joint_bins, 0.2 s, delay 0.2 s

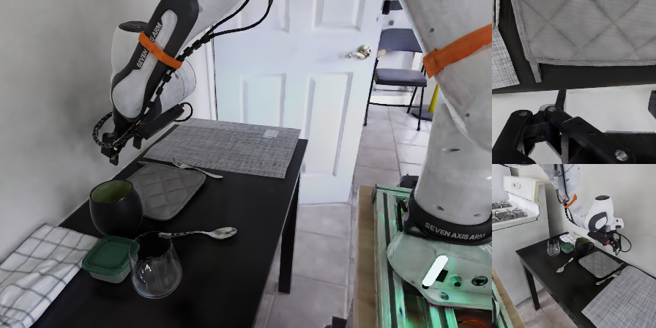R joints -3 35 -4 -109 1 165 -1, 715 -96 92, 36 -7 -93, 11 99 -3, 83. Camera 182 508 511, 27 -81 -52, -95 -31 -2

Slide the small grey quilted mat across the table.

126 136 130 133 129 133 127 255
